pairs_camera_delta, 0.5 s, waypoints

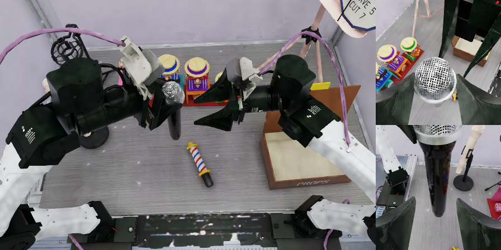R 27 -32 663, -100 7 2, -5 -90 43, 52. L -34 -61 602, 82 -37 44, 54 76 -36, 49. Camera 957, -4 -49 -87

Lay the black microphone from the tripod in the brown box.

R: position x=-2 y=-1 z=-1 rotation rx=+0.2 ry=+0.0 rz=+0.5 grip=+1 | L: position x=+1 y=-1 z=-2 rotation rx=+0.3 ry=+0.4 rz=-0.1 grip=-42
